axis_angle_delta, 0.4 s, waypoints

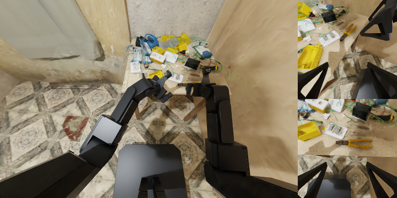R 546 -254 115, 67 0 -74, 0 -100 0, 99. L 540 -83 113, 39 -69 -61, -87 -49 -1, 99. Base. Camera 218 22 552, 50 -1 -86, 0 -100 1

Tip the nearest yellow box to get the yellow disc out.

right position: 0.0 0.0 0.0; rotation: -0.58 0.60 0.55 0.6; gripper: 9.9
left position: 0.0 0.0 0.0; rotation: -0.14 -0.63 0.77 0.5
base: 1.8 0.7 0.0
